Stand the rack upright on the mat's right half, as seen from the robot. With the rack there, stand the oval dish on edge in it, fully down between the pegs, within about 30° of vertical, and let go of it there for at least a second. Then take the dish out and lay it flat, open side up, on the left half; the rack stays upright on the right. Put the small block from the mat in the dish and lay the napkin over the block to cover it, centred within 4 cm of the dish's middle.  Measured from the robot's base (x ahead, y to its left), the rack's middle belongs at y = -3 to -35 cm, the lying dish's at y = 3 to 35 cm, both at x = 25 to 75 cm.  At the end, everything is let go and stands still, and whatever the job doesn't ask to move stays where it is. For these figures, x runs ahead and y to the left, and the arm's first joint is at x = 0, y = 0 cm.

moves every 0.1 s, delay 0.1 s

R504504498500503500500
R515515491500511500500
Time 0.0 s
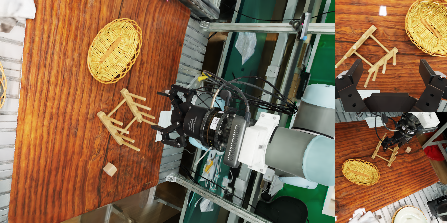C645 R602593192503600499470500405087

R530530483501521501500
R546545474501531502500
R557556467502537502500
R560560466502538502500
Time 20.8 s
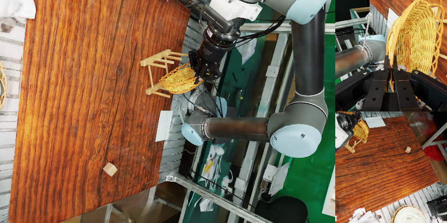C645 R658597197524554419501417445006

R501521495
R501521494
R501521494
R501520494
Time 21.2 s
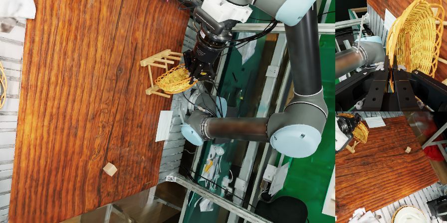C645 R659602196524553419501416445006

R500516495
R500514496
R500512497
R500510498500500500530
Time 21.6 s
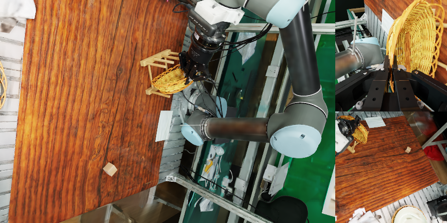C645 R659606195524554419501416445006

R500507499500500500530
R500504500500500500530
R500502500500500500530
R499499503500500500521
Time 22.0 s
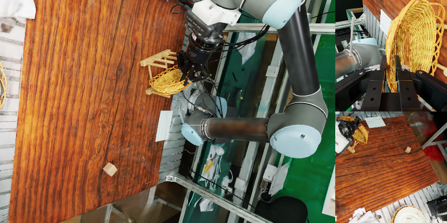C645 R659608195524554419501417445029

R498497505500500500506
R496493511
R494489517
R494488518
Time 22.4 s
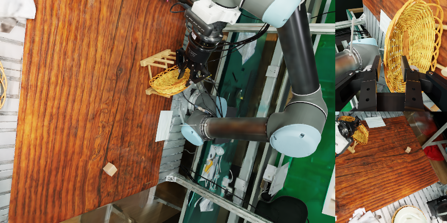C645 R658607197524554419501417445036

R495488518
R497491513
R498493509
R499496505
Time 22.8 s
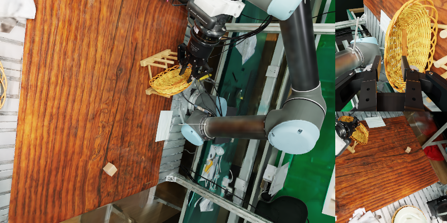C645 R657605200524554419501417445036

R499497503
R500498502
R500498502
hold
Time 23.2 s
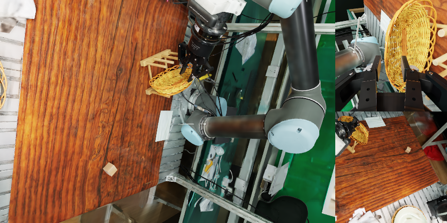C645 R657604201524554419501417445036

hold
hold
hold
hold
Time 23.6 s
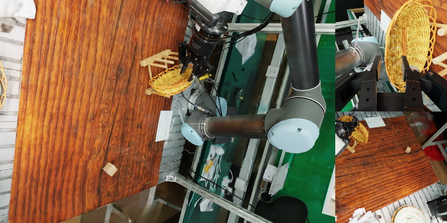C645 R657604201524554419501417445036

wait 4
R500501497501500500500
R500502495503501499500
R500502490506501499500
R500502486509502498500
R500504484510502498500
R500505483510502499500
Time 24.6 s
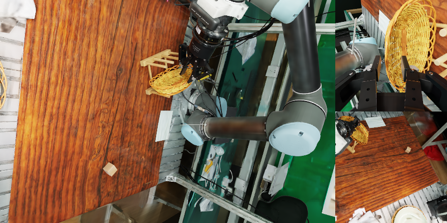C645 R657605199524557422499419441036

R501507483508501499500
R502509484505501500500
R503509486503500500500
R503508487
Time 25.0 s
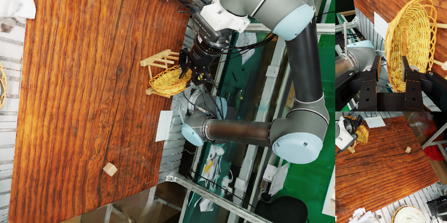C645 R657606195523562425498423436036

R503506490501500500464
R502504493501500500464
R501502495500500500464
R500501497
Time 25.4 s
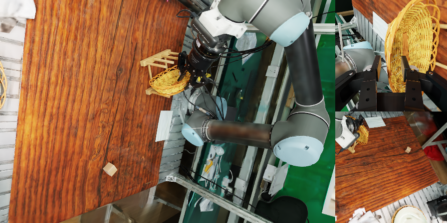C645 R658608193523562425498424435024

R500497499500500500476
R500495500500500500490
R499477504501500500494
R499459506501500500494
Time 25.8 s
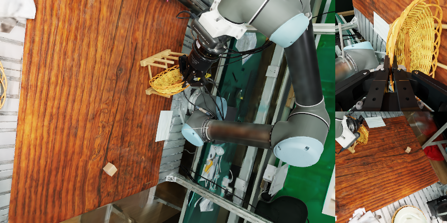C645 R658606193523562425498423436006

R498437509501500500494
R498422510
R496422509504500501494
R493426507508500502494
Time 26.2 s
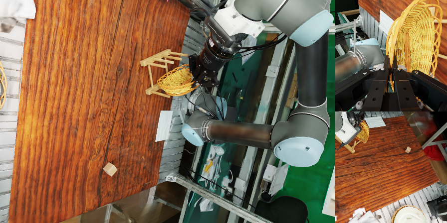C645 R657593195523563426498424435006

R489443502516500503494
R485457497523500505494
R482469494528500506494
R480477493531499507494
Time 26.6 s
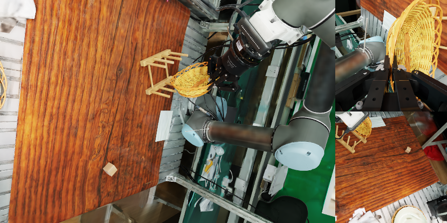C645 R655580195522573435499433425006

R479480492533499507494
R479483491533499507494
R478483491534500507494
R478483491534500508494
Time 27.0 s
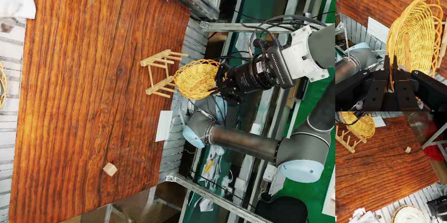C645 R649575194518590461503459409006

R478484491534500508494
R478483491533500508494
R481486493529500507494
R484487494524500506494
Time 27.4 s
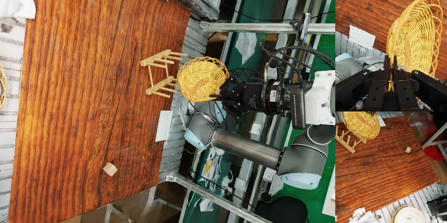C645 R644572192513598484505483402006

R489491496516500504494
R493494497510500502494
R496497498505500501494
R498498499
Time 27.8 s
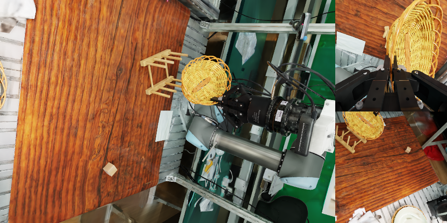C645 R642570191511599497505496400006

hold
hold
hold
hold
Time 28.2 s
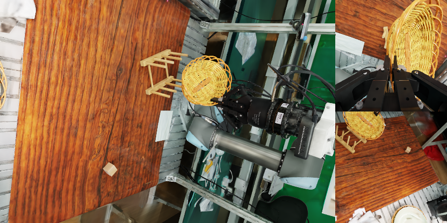C645 R641569191511599498505497400006

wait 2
R496504502501500500494
R483515506505500498494
R463532510510500495494
R438553511516499493494
R413573507522499493494
R390590494528499495494
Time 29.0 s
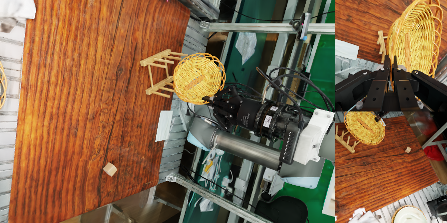C645 R632578194515599507506506400006

R409575491523499497494
R399583473527499500494
R394590454529498504494
R416572458523499504494
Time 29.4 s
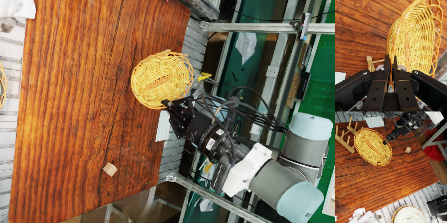C645 R607597192517594528507528404006

R412579440525498508494
R417580426525497512494
R437564438520497511494
R442563431519497513494
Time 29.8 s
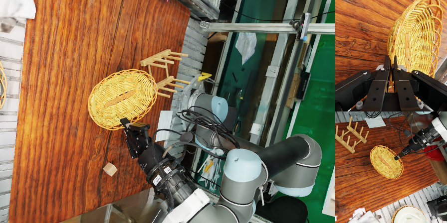C645 R586616178511587548506548412006

R453556434516497513494
R464546443513497511494
R476533459509498508494
R486521474505499505494
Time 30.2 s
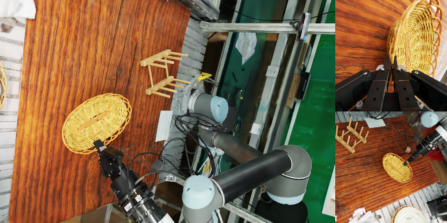C645 R575628164501581559503559419006

R493512486503499502494
R497507493
R499504497
R500503499
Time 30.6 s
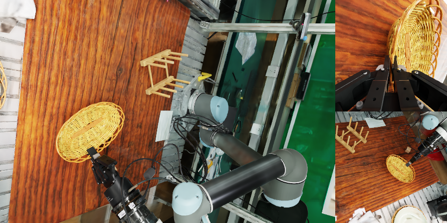C645 R573630160499579561502561421006

hold
hold
hold
hold
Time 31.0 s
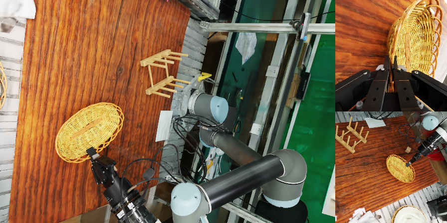C645 R573631160499579561502561421006

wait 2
R500501500
R501502500
R501505499499499500494
R501508498498498499494
R501509498
R500508498
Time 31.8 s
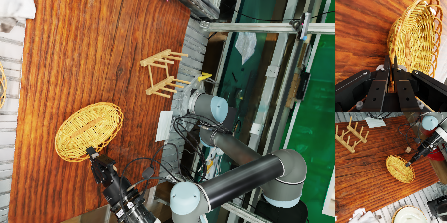C645 R573632160499580561504560420006

R500506499499499500528
R500505499500500500528
R500503499500500500528
R500501498500500500528
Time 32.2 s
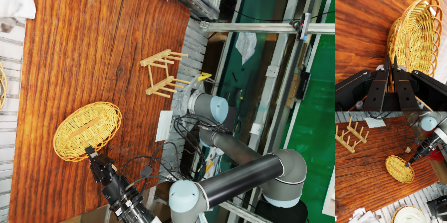C645 R573634160499580560504560420015

R500489491500500500519
R501479483500500500505
R503467475496498499522
R504457470492496499522
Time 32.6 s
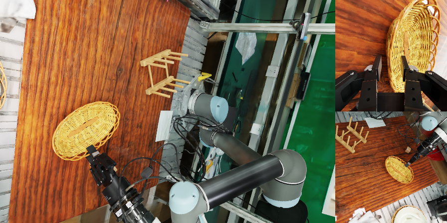C645 R574632158500580560505560420034

R507457470486492498522
R509459472480489496522
R511462475477487495510
R512464478474486495500
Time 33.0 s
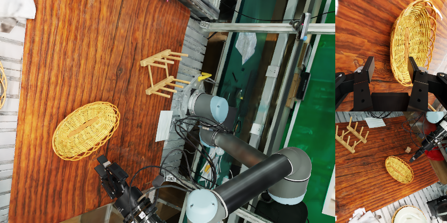C645 R575622151498587549512549414056

R511469482477487496500
R509474485480489497500
R506481490487493498500
R503487493492496499500
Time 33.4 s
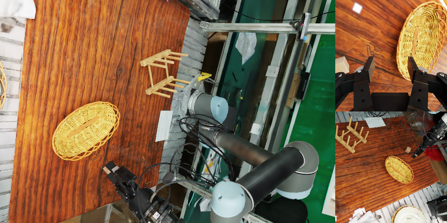C645 R578616146497595531523531408056

R501492496496498500500
R500495498
R500496499
R499497500
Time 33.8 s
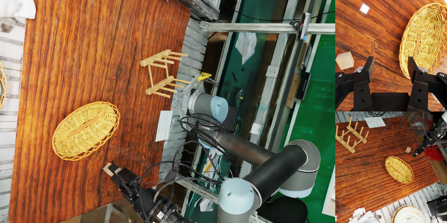C645 R578614146497596529524529407056

R499497500
hold
hold
hold
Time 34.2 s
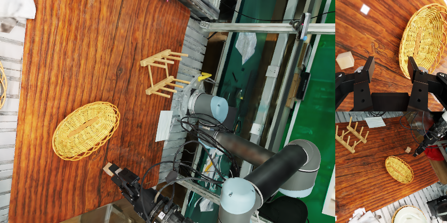C645 R578614146497596529524529407056

hold
R509514489495497498500
R530542464484491495500
R551567439473485493500
R556571432470483493500
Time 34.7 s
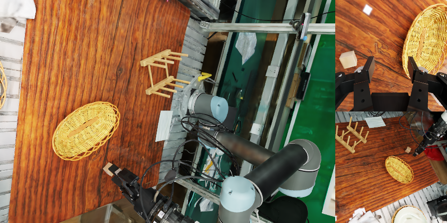C645 R581619141497598522528521406056

R546555444475487495500
R531536462483491497500
R518519479491495498500
R510510490495498499500
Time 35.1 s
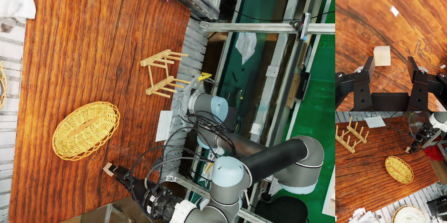C645 R591631128500600502538502408056

R505505495
R503503498
R502502499
hold
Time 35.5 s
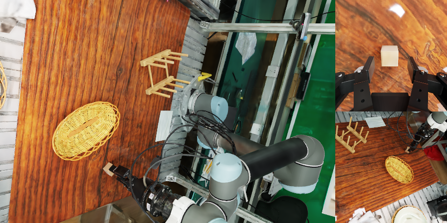C645 R593633127500600499539499408056

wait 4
R499502501
R499504500
R499509500
R500514499
R501518499
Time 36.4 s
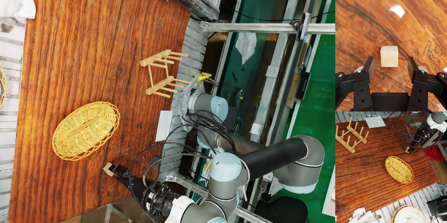C645 R593634127500600500539500408056

R501520499
R501519499
R501517499
R501514499500499500460
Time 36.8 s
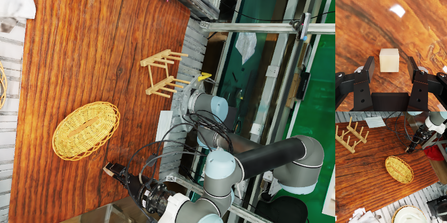C645 R593638127500600500539500408056

R501511499500499500460
R501507499500499500460
R500505499
R500501499500500500460
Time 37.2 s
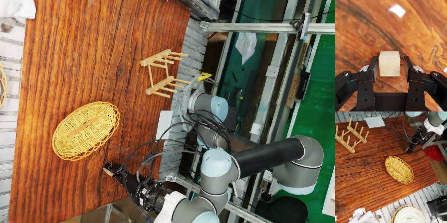C645 R593640127500600500539500408030

R500498499500500500469
R499485503500500499469
R498473507500500499469
R493455518
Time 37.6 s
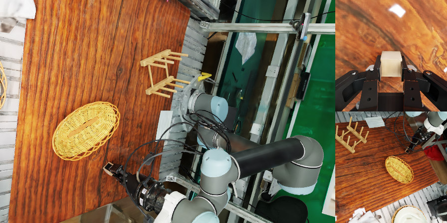C645 R593639127500600500539500408030

R489443528
R488445530
R489450529
R492465521
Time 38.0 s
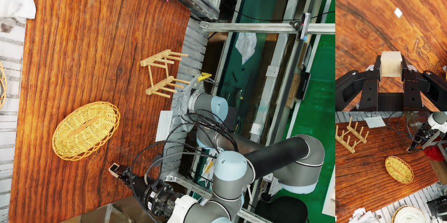C645 R590626133501600500539500408030

R495477513
R497487507
R498493503
R499496501
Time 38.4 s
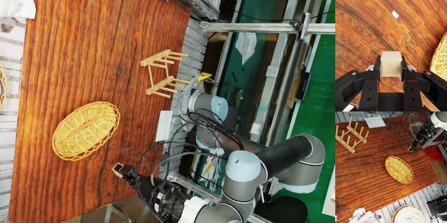C645 R589621136501600500539500408030

R499498501
hold
hold
hold
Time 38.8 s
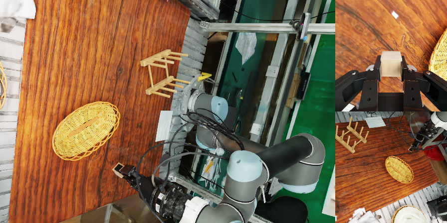C645 R589620137500600500539500408030

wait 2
R489503521
R466508572
R448515626
R453515616
R459516617
R475512582
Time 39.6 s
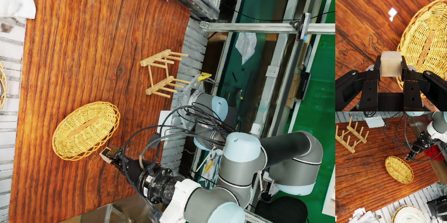C645 R579623162500600500539500408030

R485509553
R492506530
R496504515
R498502507
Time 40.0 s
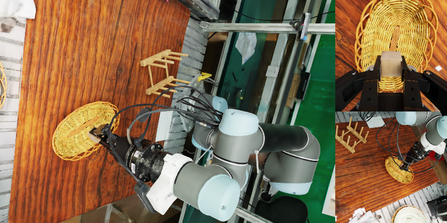C645 R575625175500600500539500408030

R499502503
hold
hold
R501500497
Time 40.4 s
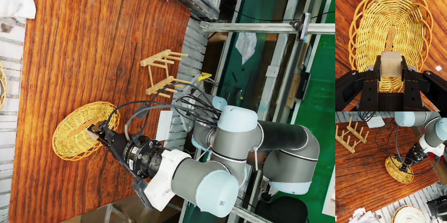C645 R575625176500600500539500408030

R501499497
R501499497
R501499498
hold
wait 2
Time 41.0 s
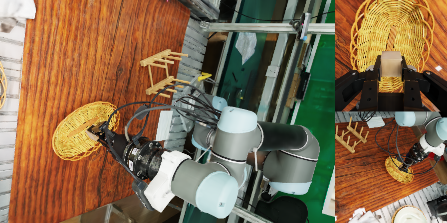C645 R575625175501600500539500408030

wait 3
R500503501
R500506501
R500512501
R500516500
R500521500
R500523500
R499525500
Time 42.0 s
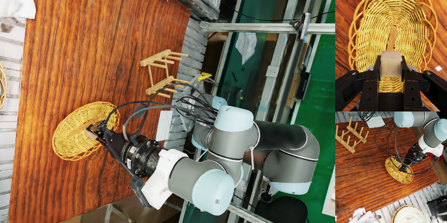C645 R575629175500600500539500408030

R499525500
R499523500
R500520500
R500515500500500500514
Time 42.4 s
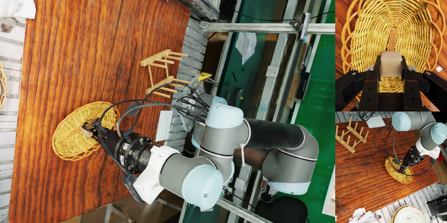C645 R575634175500600500540500408030

R500512500500500500513
R500507500500500500514
R499503500500500500514
R499489500500500500512
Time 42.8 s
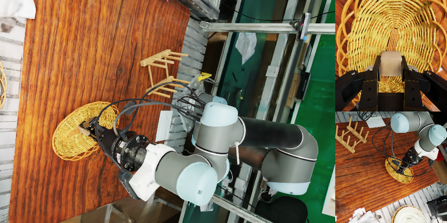C645 R575636175500600500540500408044

R499476500
R499468500
R499463500
R499471500
